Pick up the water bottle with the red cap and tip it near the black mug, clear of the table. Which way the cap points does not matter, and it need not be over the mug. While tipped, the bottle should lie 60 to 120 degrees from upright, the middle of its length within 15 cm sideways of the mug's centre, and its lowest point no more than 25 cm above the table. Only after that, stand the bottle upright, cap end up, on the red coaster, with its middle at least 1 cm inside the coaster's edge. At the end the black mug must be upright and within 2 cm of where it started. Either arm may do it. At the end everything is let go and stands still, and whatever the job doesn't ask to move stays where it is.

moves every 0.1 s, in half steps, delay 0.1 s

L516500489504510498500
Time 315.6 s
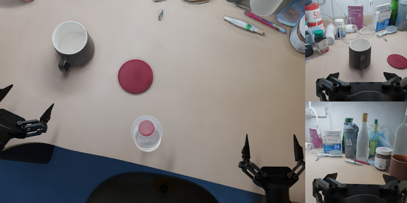C580 R565737279501526597600500499103e554685122 L432739302535557574590501457104e423704157

L533498478506518496500
L550502462508528494500e461446476
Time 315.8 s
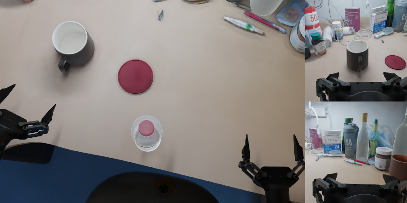C580 R565737279501526597600500499103e554685122 L434738301539555574588501453103e422703156

L568500453512538491500e447438476
L575508440510544492500
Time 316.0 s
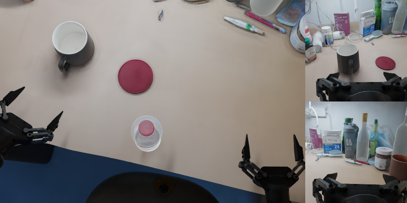C580 R565737279501526597600500499103e554685122 L441737297549550571582501443103e419698154

L581504440509546488500
L581502442509546486500
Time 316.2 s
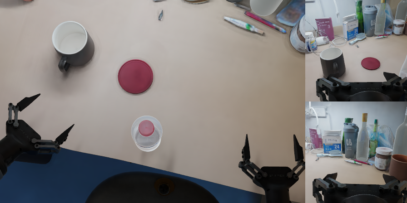C580 R565737279501526597600500499103e554685122 L449737291562546564571501430103e414694154

L581502442509546486500e453492522
L583502444507544484500e453502532
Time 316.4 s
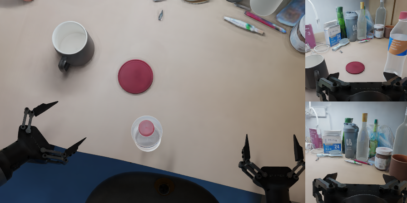C580 R565737279501526597600500499103e554685122 L458736285574540554558501419103e410693155

L586502446505544484500
L578500456505538486500
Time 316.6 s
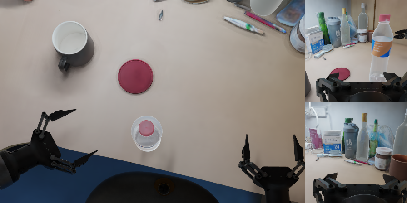C580 R565737279501526597600500499103e554685122 L467737279584534542544500410103e406694159

L570500465505534488500
L551500478502522492500
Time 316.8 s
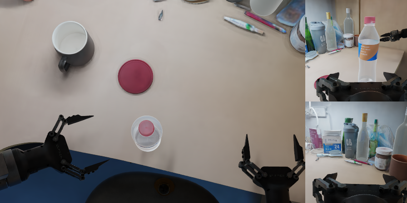C580 R565737279501526597600500499103e554685122 L475736274591529530532500405103e402696163

L536502492500512496500e475504527
L518502497e481498515
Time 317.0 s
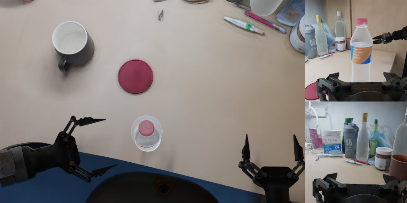C580 R565737279501526597600500499103e554685122 L480736272593526524525500403103e400698166

L506500500
hold
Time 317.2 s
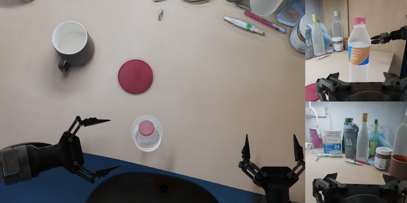C580 R565737279501526597600500499103e554685122 L481737272594526523523500403103e399698168

hold
L522502507
L545504512
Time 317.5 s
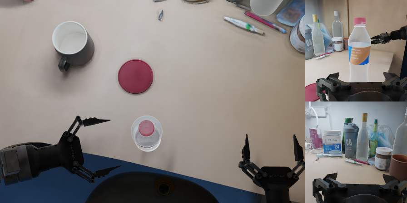C580 R565737279501526597600500499103e554685122 L482737272594526523524499403103e399698168

L567504517
L579506520
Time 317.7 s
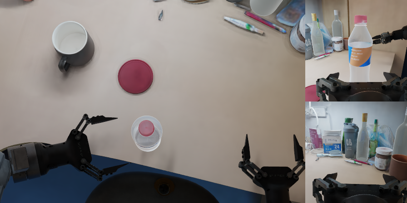C580 R565737279501526597600500499103e554685122 L487738274594527523524499403103e399701170

L569502517502500498494
L551500512502500498494
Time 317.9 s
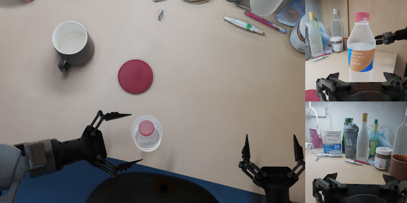C580 R565737279501526597600500499103e554685122 L495739276594526523524500403103e401704172

L532500506500500498481
L520498505500500500484
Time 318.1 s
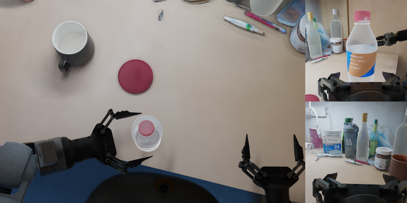C580 R565737279501526597600500499103e554685122 L499739277594526523524500403097e402707174

L510500504500500500460
L506498502502500500460
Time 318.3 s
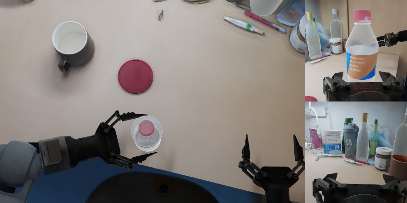C580 R565737279501526597600500499103e554685122 L501739277594526523524500403081e403708174

L504500502500500500469
L504500502500500500485
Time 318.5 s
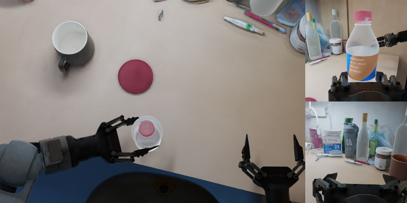C580 R565737279501526597600500499103e554685122 L501739277594526523524500403060e403708175

L502500500500500500486
L500498500500500500486
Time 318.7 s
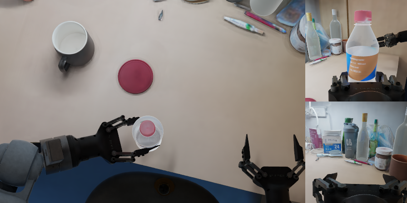C580 R565737279501526597600500499103e554685122 L501739277594526523524500403059e403708175

L498480502
L496462504
L490446510
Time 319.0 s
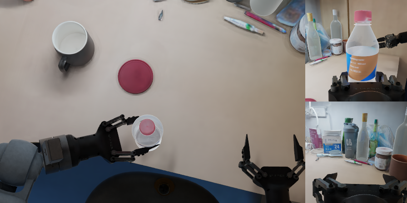C580 R565737279501526597600500499103e554685122 L501737278594526523524499403059e403708175

L487444515
L490466510
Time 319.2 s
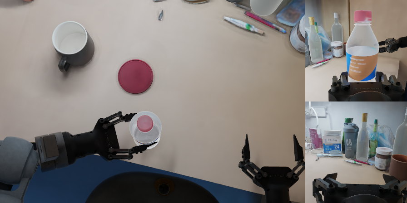C580 R565737279501526597600500499103e554685122 L500732279594526523524499403059e402708176

L498486504
hold
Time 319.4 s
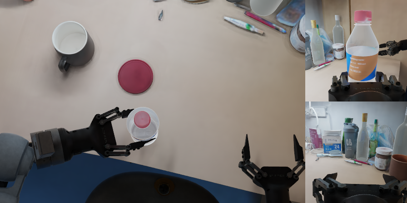C580 R565737279501526597600500499103e554685122 L499729280594526523524500403059e401708177

L502496498
L502496498
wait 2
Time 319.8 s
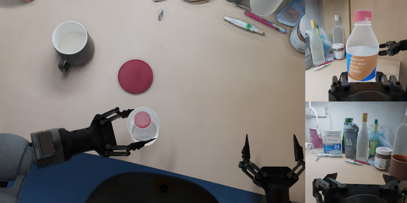C580 R565737279501526597600500499103e554685122 L499729280594526523524500403059e401708177

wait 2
L489498521500494500490
L478498541500486500490
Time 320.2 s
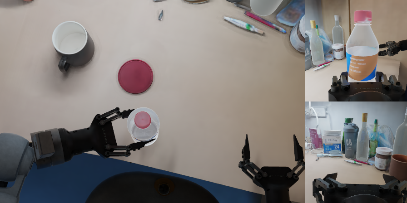C580 R565737279501526597600500499103e554685122 L499729281594526523524500403059e401708177

L459498574498474500490
L448498593496468498490
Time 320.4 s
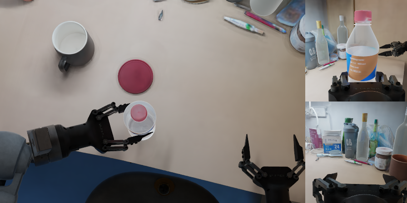C580 R565737279501526597600500499103e554685122 L496728286592526529530499405059e402709177

L443496603488462493490
L443498603477458487490
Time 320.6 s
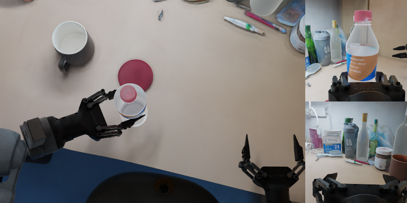C580 R565737279501526597600500499103e554685122 L491728296588526539541496409059e405711178

L447498597467458482490
L450496590461458476490
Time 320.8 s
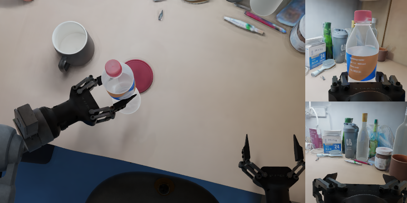C580 R565737279501526597600500499103e554685122 L485727306583525550554484417059e409715179

L458496576456460468490
L463496564454462462490e501512522
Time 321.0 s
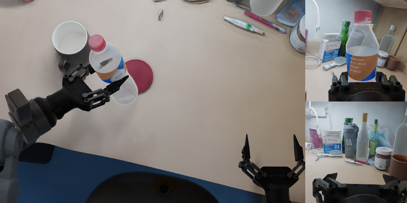C580 R565737279501526597600500499103e554685122 L481727314578526558563466430059e414719182

L472498549450466458490e425470520
L480510533446472459490
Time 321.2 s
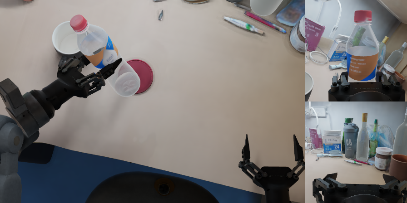C580 R565737279501526597600500499103e554685122 L477725321573523564565446446059e414720184

L489516517442474453490
L492514508444476451490e470484505
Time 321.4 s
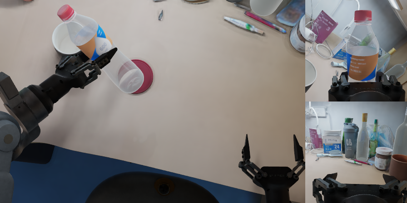C580 R565737279501526597600500499103e554685122 L476725325571524567558426466059e407718186

L496512500452482458490e482490503
L496512498458486466490
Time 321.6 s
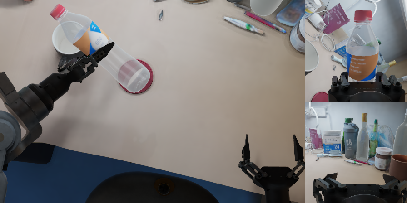C580 R565737279501526597600500499103e554685122 L475725325570525567541409490059e404716186

L496508500471490475490
L496502504483492483490e466478506
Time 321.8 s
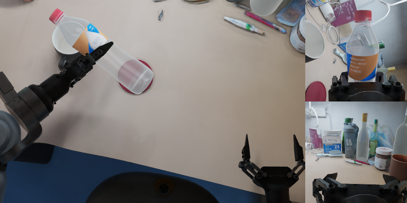C580 R565737279501526597600500499103e554685122 L476726325570526566532405503059e403716187

L496502502492496492490e460474506
L498512494
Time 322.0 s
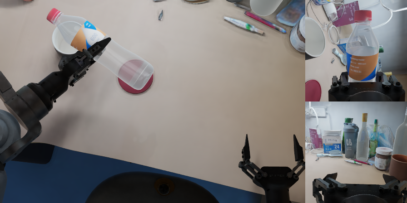C580 R565737279501526597600500499103e554685122 L475725326570525567529404505059e402715187

L500508496
L500506498
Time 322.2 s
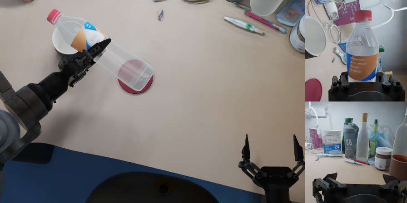C580 R565737279501526597600500499103e554685122 L475725326570525567529404506059e400714187

L498506498
L498504498
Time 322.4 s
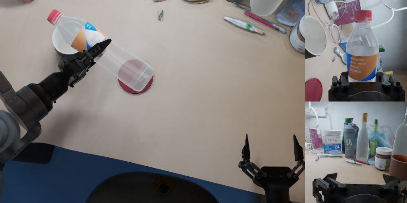C580 R565737279501526597600500499103e554685122 L475726325570525567529404506059e400714187

hold
hold
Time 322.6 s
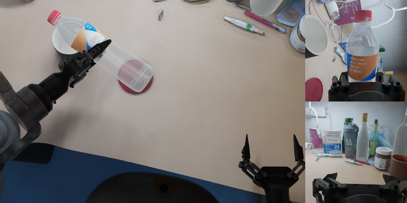C580 R565737279501526597600500499103e554685122 L475726325570526567529404507059e400714187

hold
L500500500510504510490
L500500500521508521490
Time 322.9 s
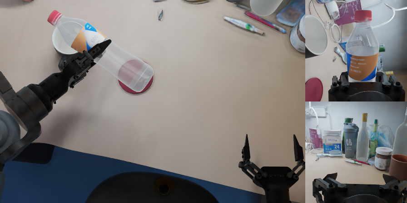C580 R565737279501526597600500499103e554685122 L475726325570526567530405505059e400713187

L504498500536512532490e447460513
L506498498546516542490e425444522
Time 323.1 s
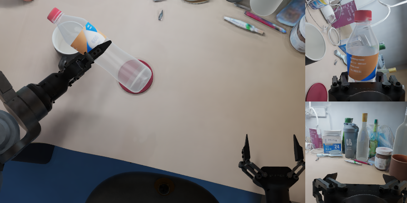C580 R565737279501526597600500499103e554685122 L474726326569526568540408494059e397712188

L516502491550522550490
L522500491552522552490
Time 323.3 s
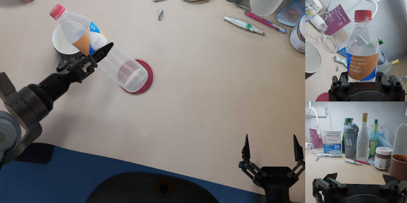C580 R565737279501526597600500499103e554685122 L475727326569526568554420476059e390706190

L532496490554522551490e459464526
L539496486554522549490e461468530
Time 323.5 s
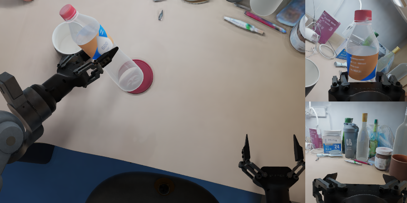C580 R565737279501526597600500499103e554685122 L477727325569526568566439457059e386703192

L551502484552522548490
L557508481550520548490
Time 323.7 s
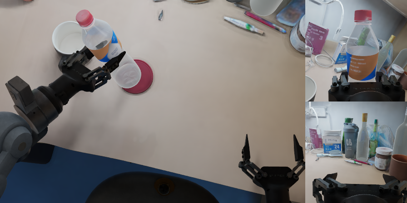C580 R565737279501526597600500499103e554685122 L481727324569526568572463441059e382700195

L559522485540516538490
L559538485531514527490
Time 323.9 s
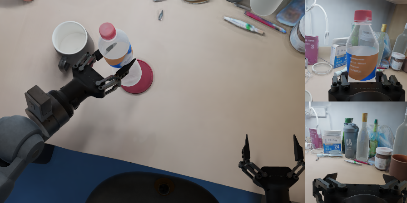C580 R565737279501526597600500499103e554685122 L486729322569526567572486432059e381699199

L534542492517508513490
L510540500
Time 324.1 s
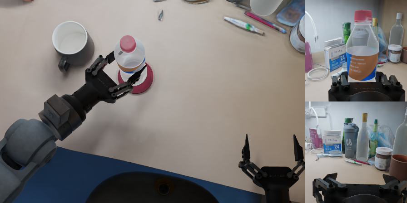C580 R565737279501526597600500499103e554685122 L492734320570526566569499428059e381701201

L500524504e514516493
L500514502e512514493
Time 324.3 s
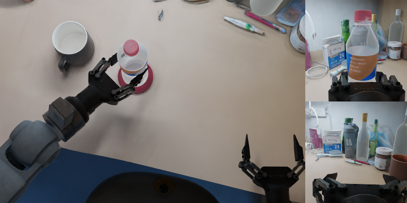C580 R565737279501526597600500499103e554685122 L492738320570526567569500428059e382702201

L500502504
hold
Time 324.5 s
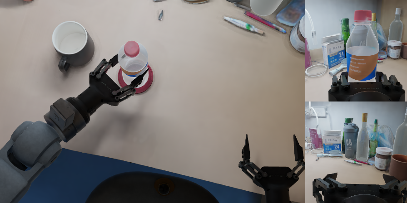C580 R565737279501526597600500499103e554685122 L492739320570526567569500427059e383703201

hold
hold
L500500502500500500540
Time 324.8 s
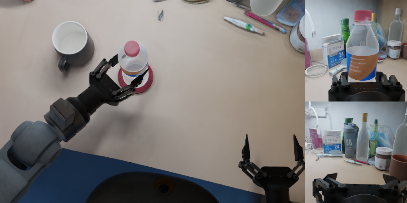C580 R565737279501526597600500499103e554685122 L492739320570526566569500427059e383703201

L498500502500500500540
L498498498500500500536
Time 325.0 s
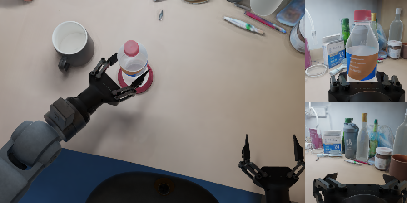C580 R565737279501526597600500499103e554685122 L492739321570526567569500427075e383703201

L498496496500500500517
L485494481500500500506
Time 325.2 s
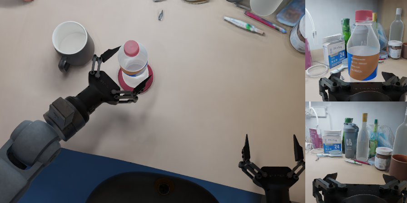C580 R565737279501526597600500499103e554685122 L492738321570526567569500428099e383703200

L470492467
L454490450
